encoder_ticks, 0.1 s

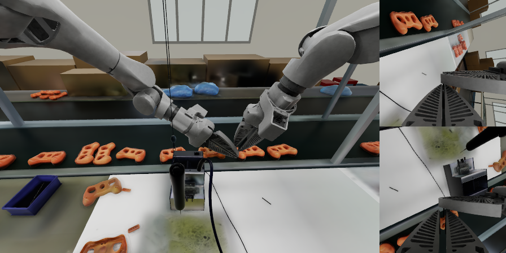R joints 86 -60 -156 -128 4 19 47, 294 -145 232, 24 27 -93, 26 90 33, 12. L joints -53 19 151 -92 -156 36 -40, 271 -128 220, -21 -84 -51, -29 -44 85, 2. Base. Camera -116 27 579, 84 -1 -54, -1 -100 0
3022,1361,273,589,2089,2264,2583,12,1450,2260,3762,1005,269,2462,1590,2,0,0,2048

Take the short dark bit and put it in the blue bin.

3023,1361,275,592,2096,2271,2589,13,1450,2260,3762,1005,269,2462,1590,0,0,0,2048
